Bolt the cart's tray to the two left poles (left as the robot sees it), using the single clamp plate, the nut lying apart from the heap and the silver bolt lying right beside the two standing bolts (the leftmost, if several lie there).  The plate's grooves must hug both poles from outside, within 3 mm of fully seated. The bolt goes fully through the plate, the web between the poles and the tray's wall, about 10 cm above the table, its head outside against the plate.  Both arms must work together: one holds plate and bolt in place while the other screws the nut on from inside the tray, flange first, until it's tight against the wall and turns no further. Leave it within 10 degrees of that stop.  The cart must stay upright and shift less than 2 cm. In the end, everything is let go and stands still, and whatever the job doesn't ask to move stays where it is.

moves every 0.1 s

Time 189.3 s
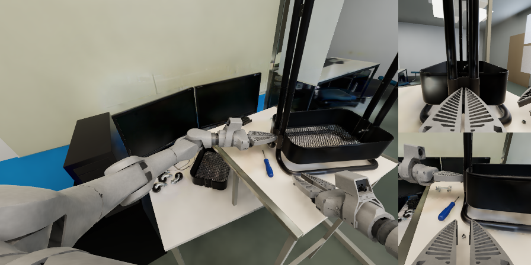C536 R576626342484542590598500518028e541602199 L572610384600507501501501400002e442571319 E513536

R501513498
R500509499
R500506499e506500495
R500503499e508500495
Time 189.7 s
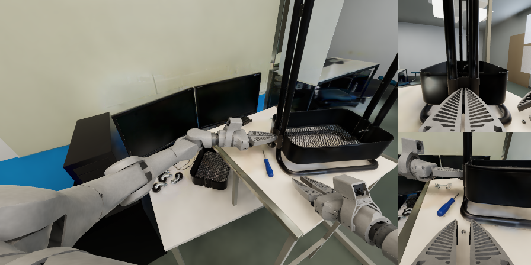C536 R576629342484542589598500517028e541602198 L572610384600507501501501400002e442571319 E513536

R500503499
hold
hold
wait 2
R500500500499497500500
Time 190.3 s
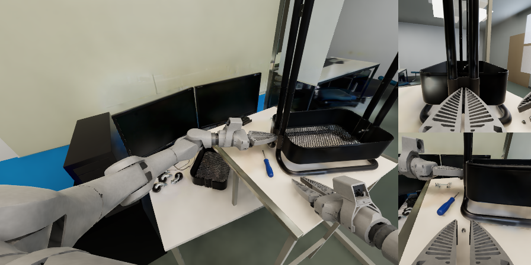C536 R576630341483542589598500519028e544602197 L572610384600507501501501400002e442571319 E513536

R500500501499493500500
R501501502500488500495
R501501502500484500495
R502500504501483499500
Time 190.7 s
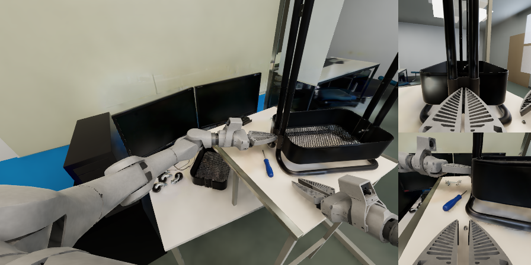C536 R576631341467543584593501536022e556605201 L572610384600507501501501400002e442571319 E513536

R502499505501483499500
R502499504501482499500
R503498504501482499500e557497518
R505498504501483499500e559492517
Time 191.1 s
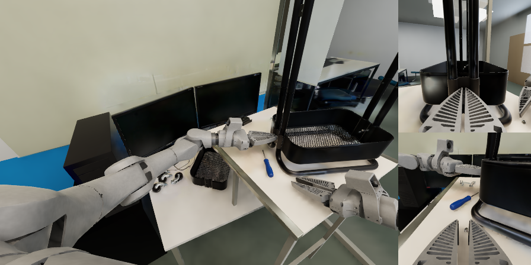C536 R575631341446542573581501559022e575606209 L572610384600507501501501400002e442571319 E513536

R505502502500483498500
R504500503500487498500
R504498505501490499500e533489513
R501497503501495500500e523491504
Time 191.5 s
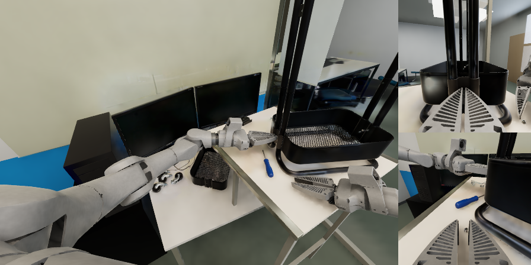C536 R575632341435542563570501572022e589603215 L572610384600507501501501400002e442571319 E513536

R506500502
R501498501
R501498501
R501498501
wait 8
R499501500
R499502501
R499502501e514492494
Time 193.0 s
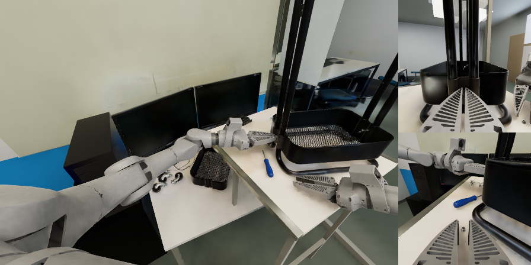C536 R576631342435542563570500572022e591602215 L572610384600507501501501400002e442571319 E513536

R499503500e518489491
R502507497
R500507497
R499505498
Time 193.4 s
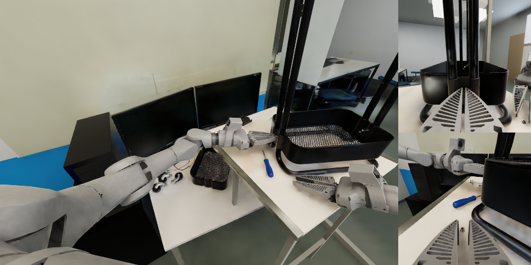C536 R577632343435542563570500572022e596599213 L572610384600507501501501400002e442571319 E513536

R499504498e510493494
R499503498e510493494
R501505497
R499504498
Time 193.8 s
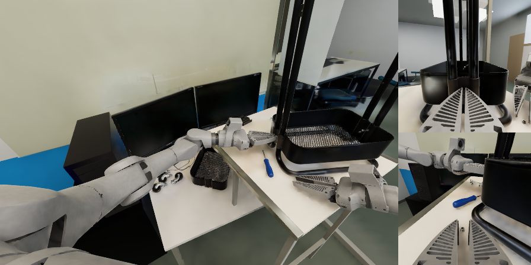C536 R576632343435542563570500572022e598598212 L572610384600507501501501400002e442571319 E513536

R499503498
R499503498
R500502499
hold
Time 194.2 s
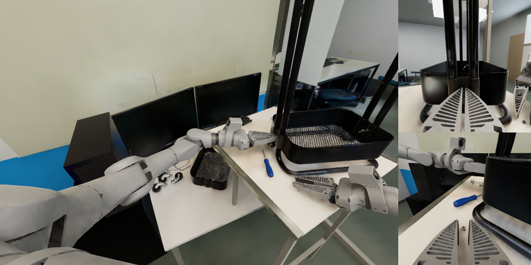C536 R576633342435542563569500572022e598598211 L572610384600507501501501400002e442571319 E513536

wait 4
R500501500
hold
Re506496498
Re506496498
hold
hold
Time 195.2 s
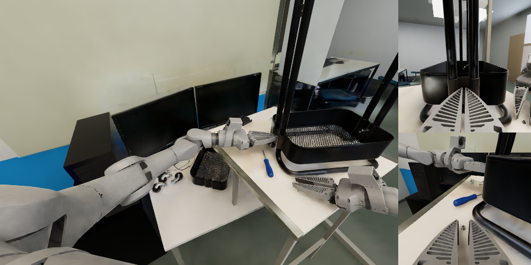C536 R576633342435542563569500572022e599597211 L572610384600507501501501400002e442571319 E513536

hold
hold
R500501500
R500501500
Re505496499
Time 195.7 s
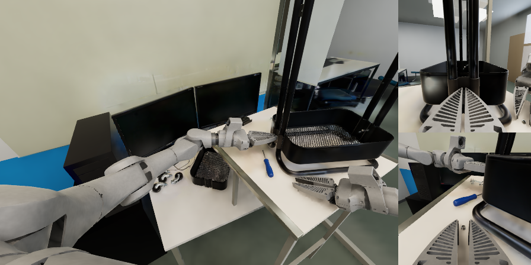C536 R576633342435542563570500572022e599597211 L572610384600507501501501400002e442571319 E513536

Re505496499
hold
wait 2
R499501500
hold
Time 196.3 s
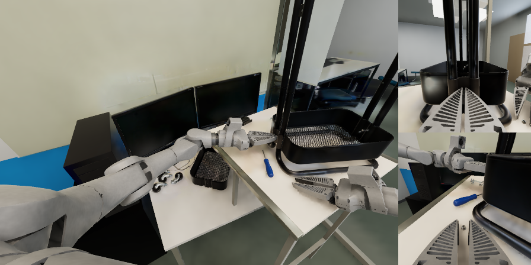C536 R576633342435542563569500572022e600596210 L572610384600507501501501400002e442571319 E513536

hold
Re505497499
Re504497499
hold
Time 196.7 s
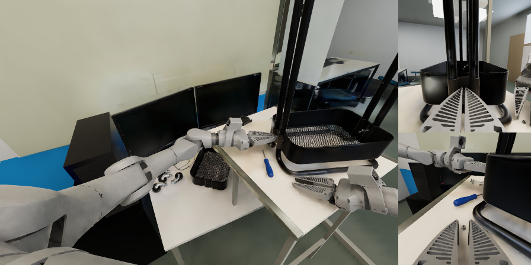C536 R576633342435542563569500572022e601595210 L572610384600507501501501400002e442571319 E513536

hold
hold
R501501500
hold
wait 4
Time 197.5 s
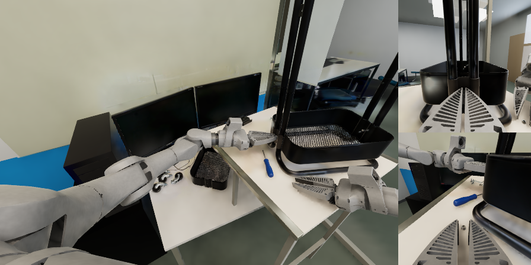C536 R576633342435542563569500572022e601595210 L572610384600507501501501400002e442571319 E513536

R500501500500500500484
R500501500500500500484
hold
hold
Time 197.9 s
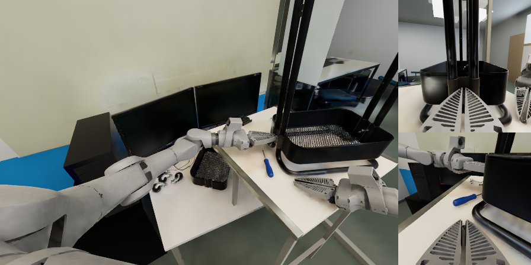C536 R576633342435542563570500572007e601595209 L572610384600507501501501400002e442571319 E513536

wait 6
R499499500
R499497500
R499489499502500498500
R500480499503501497500
R501471497507503494500e501492478
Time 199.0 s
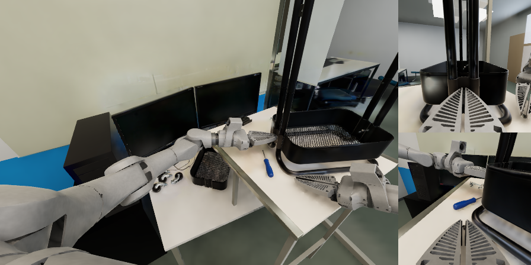C536 R577628342437542566571494571007e601594207 L572610384600507501501501400002e442571319 E513536

R500464496511504492500e497492470
R496464494514502489500
R497467496516502485500
R497472499516500482500
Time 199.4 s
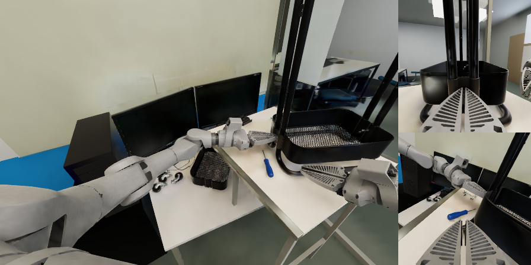C536 R577614342448539576569467564007e599591196 L572610384600507501501501400002e442571319 E513536

R496476500516498479500
R497477502516498478500
R497477502516498479500
R497476502516498479500
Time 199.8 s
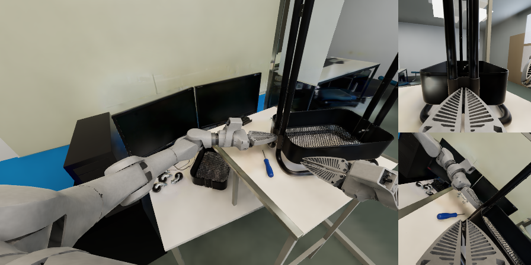C536 R577606343459536583552434554007e597589189 L572610384600507501501501400002e442571319 E513536

R497476502516498478500
R497477503515497478500
R497477503515497479500
R498479503515496478500
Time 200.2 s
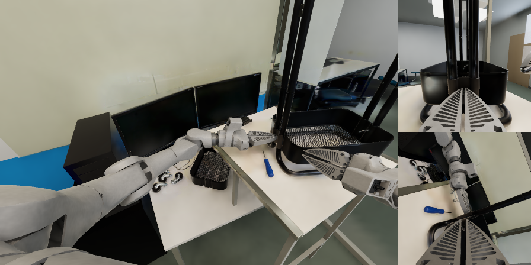C536 R577598345467530589525411539007e597587186 L572610384600507501501501400002e442571319 E513536

R497481503513496478500
R498486503511494477500
R499489504509492476500
R501493504508492475500
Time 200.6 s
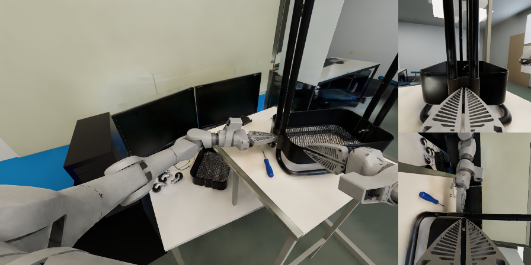C536 R578594346469528591490404526007e600584186 L572610384600507501501501400002e442571319 E513536

R501492505508492475500
R500492506508491475500
R501491506508491475500
R501491506508492475500
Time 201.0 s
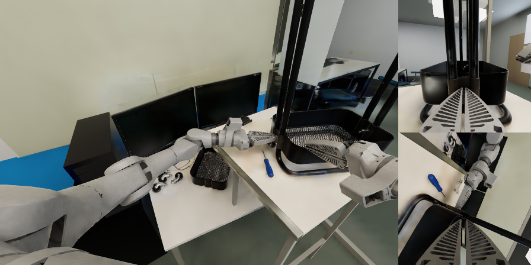C536 R579592348469531590453413514007e606581190 L572610384600507501501501400002e442571319 E513536

R500492506508492475500
R499491505508491474507
R499490505507491474500
R499491505507491475500
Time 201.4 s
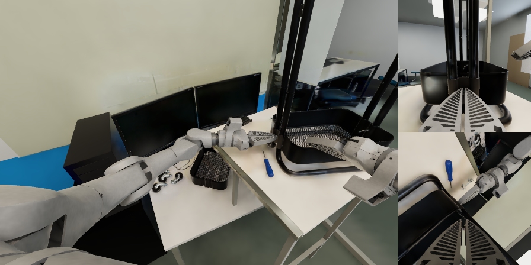C536 R581590350471533590424435499007e611577193 L572610384600507501501501400002e442571319 E513536

R499491506508491475500
R499492506508491475500
R499492506508491476500
R500494508507488477500
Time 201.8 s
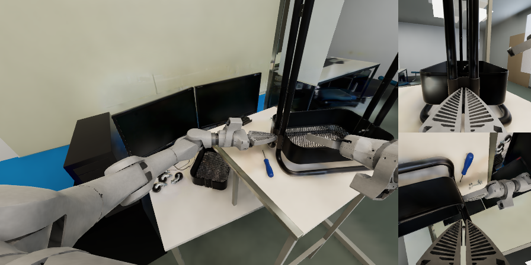C536 R582588353471534589407467483007e616573196 L572610384600507501501501400002e442571319 E513536

R501497509506485478500
R504500511506485478500
R505500512506484479500
R504499514506484479500
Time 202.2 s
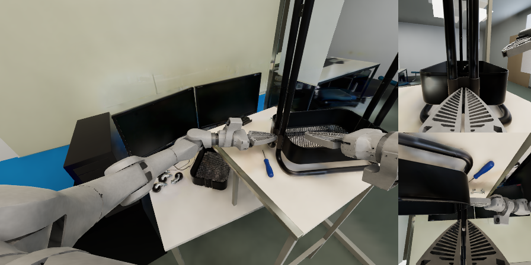C536 R583589357463538585408499460007e622566203 L572610384600507501501501400002e442571319 E513536

R505499514506484479500
R503498514506483479500
R504498514506484479500
R504498514506484479500e509487525
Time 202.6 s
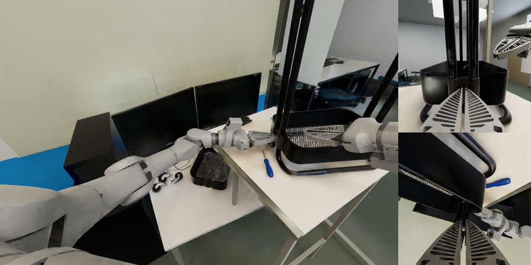C536 R585591362456546578424527441007e627558211 L572610384600507501501501400002e442571319 E513536

R503498514506483479500e508487526
R505489517508483479500
R505490517508484479500
R505495515507484479500
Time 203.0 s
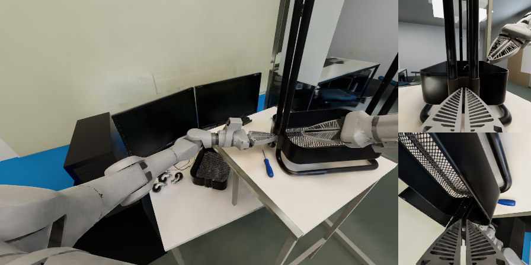C536 R587595366453555570451549428007e630552221 L572610384600507501501501400002e442571319 E513536

R505490516507483478500
R506477523510482477500
R507472527512480475500e499518539
R505477531512481477500e494527543
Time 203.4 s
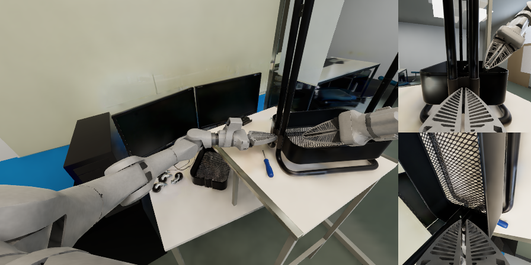C536 R590599369456565562484562423007e631555230 L572610384600507501501501400002e442571319 E513536

R498483534511484482500e492524544
R491493534507491492500
R490509531503496497500
R487516525e494505522
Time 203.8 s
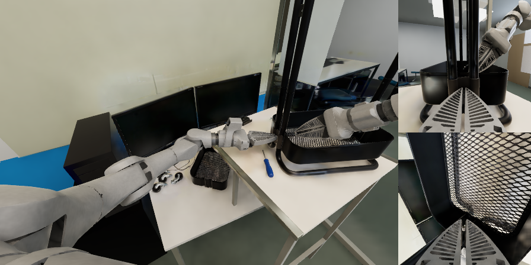C536 R588605379457568560501567425007e627564244 L572610384600507501501501400002e442571319 E513536

R487514520501499500500e500494515
R494503516
R496496514
R496501508
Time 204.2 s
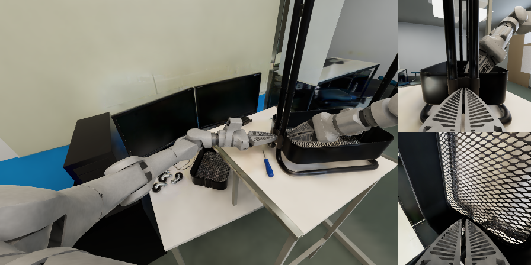C536 R584610384457568560501567425007e627563248 L572610384600507501501501400002e442571319 E513536

R498498506
R499496505
R499497504e504490503
R500497503e504490502
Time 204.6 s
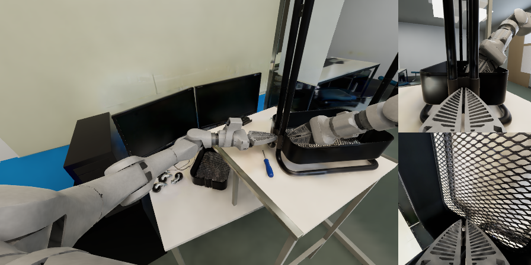C536 R584613384457568559501566425007e627562248 L572610384600507501501501400002e442571319 E513536

R502487506
R499491503
R497495501
R497495501
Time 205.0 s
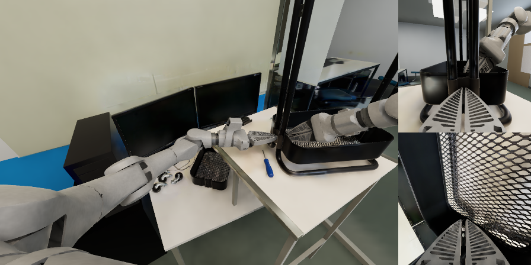C536 R584611385457567560501567426007e628560248 L572610384600507501501501400002e442571319 E513536

R499496501
R500497501
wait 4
R499500500
R498501499 L501499500
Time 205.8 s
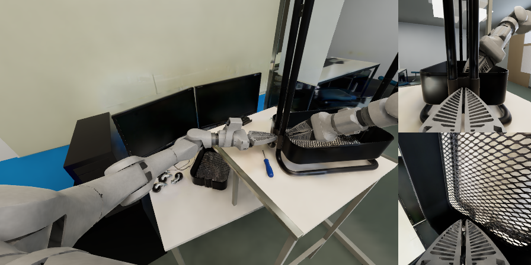C536 R584610385457567560501567426007e628560248 L572610384600507501501501400002e442571319 E513536

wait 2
R501502500
R501502500
R501502500
hold
R500501500499502498500
R499501501499504496500 L500499500
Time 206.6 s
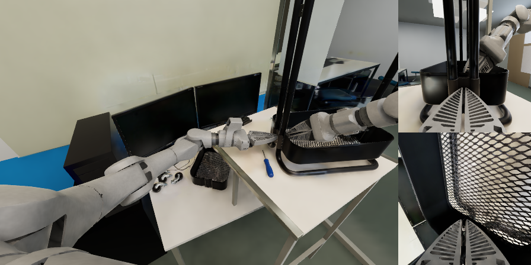C536 R583610385459568561501567426007e628560248 L572610384600507501501500400002e442571319 E513536

R499501500500504495500 L500498500
R501501501500504495500
R503496502501502497500
R503491504
